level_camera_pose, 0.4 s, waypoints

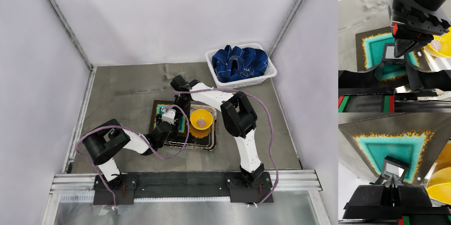R -19 882 481, -33 94 6, 91 34 -23, 0. L -38 902 454, 32 41 85, 94 0 -35, 68. Camera 938, -5 86 50, 100 5 0
R495721370467594506591534477000 L490725364532541585594500465068

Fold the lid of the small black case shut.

R496727368469595506592531477000 L491726363533541585593501464067
